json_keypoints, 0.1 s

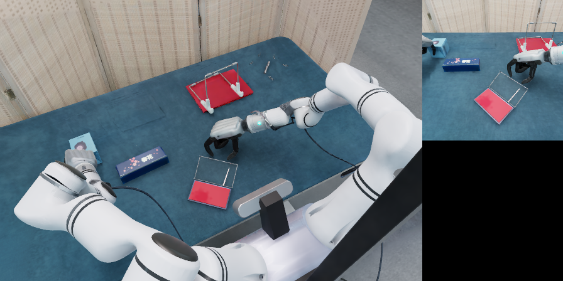R 408 -91 29, -52 47 -71, 68 74 0, 47, tips -18 91 120, -35 133 137, -34 87 88, -48 86 75, -63 84 62. L 515 323 36, -9 2 -100, 98 -16 -9, 99, tips 13 75 133, 27 164 136, 35 91 91, 42 91 65, 60 93 55. Camera -133 231 940, 53 -28 -80, -46 -89 1
{"right": {"points": [469.8, -147.3, 114.3, 385.0, -115.0, 29.0, 430.0, -66.0, 28.8], "thumb": [-17.6, 90.7, 119.8], "index": [-35.3, 133.1, 137.5], "middle": [-34.1, 86.9, 87.8], "ring": [-48.4, 86.1, 75.2], "little": [-63.3, 84.3, 61.8]}, "left": {"points": [526.2, 321.3, 155.7, 573.6, 313.7, 30.8, 457.1, 333.1, 41.7], "thumb": [12.9, 75.0, 133.0], "index": [26.9, 164.3, 136.1], "middle": [35.1, 91.0, 90.8], "ring": [42.2, 91.2, 65.2], "little": [60.2, 93.1, 55.3]}}

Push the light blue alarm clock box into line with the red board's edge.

{"right": {"points": [469.8, -147.4, 114.2, 385.0, -115.0, 29.0, 430.0, -66.0, 28.8]}, "left": {"points": [529.8, 319.9, 156.0, 580.0, 311.3, 31.0, 458.3, 331.4, 42.0], "thumb": [12.9, 75.2, 132.9], "index": [27.0, 163.9, 136.2]}}
